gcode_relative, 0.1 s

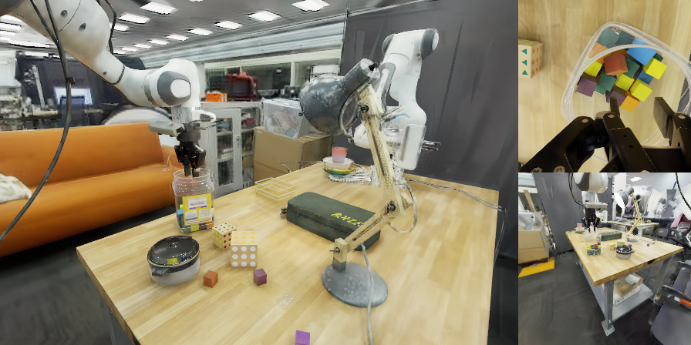R 740 110 184, 0 0 -100, 19 98 0, 38. Camera 143 -477 440, 84 46 -29, 49 -87 1

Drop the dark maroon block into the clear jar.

G91 G1 X-2.0 Y-4.2 Z12.0 A0.2 B0.1 C1.1 S39.5
